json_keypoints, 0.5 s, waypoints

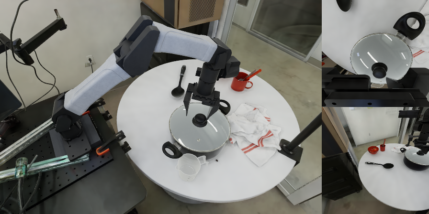R 415 -162 177, -11 1 -99, 64 -76 -8, 74. Camera 83 -450 697, 35 57 -74, 84 -54 -3
{"arm": {"points": [428.5, -163.3, 296.2, 385.0, -126.5, 180.7, 445.0, -197.8, 173.2]}}

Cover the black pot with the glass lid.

{"arm": {"points": [415.7, -158.9, 362.6, 379.6, -123.0, 244.3, 439.5, -194.9, 241.3]}}
